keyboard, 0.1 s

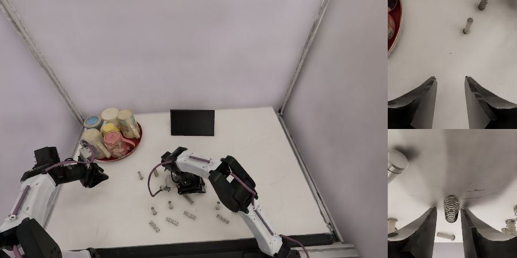R 9 848 399, 25 97 1, -5 1 100, 32. L -378 710 403, 61 56 56, 69 -2 -73, 36. Camera 859, -2 75 66, 100 3 0

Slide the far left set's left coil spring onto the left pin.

R> w1 x7
